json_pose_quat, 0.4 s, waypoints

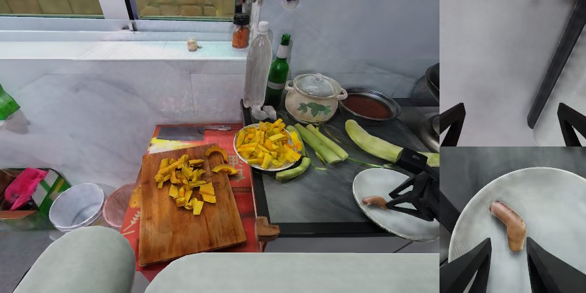R 328 -344 59, 34 37 -87, 77 -64 3, 33. L 61 380 -385, 0 0 -100, 25 -97 0, 89. Base. Camera 64 61 508, 70 0 -71, 0 -100 0
{"right": {"position": [0.328, -0.344, 0.059], "rotation": [0.097, -0.874, -0.411, -0.239], "gripper": 0.033}, "left": {"position": [0.061, 0.380, -0.385], "rotation": [0.001, -0.992, -0.129, 0.000], "gripper": 0.089}, "base": [0.000, 0.000, 0.000]}

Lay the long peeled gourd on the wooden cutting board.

{"right": {"position": [0.360, -0.359, 0.084], "rotation": [0.098, -0.874, -0.413, -0.236], "gripper": 0.071}}
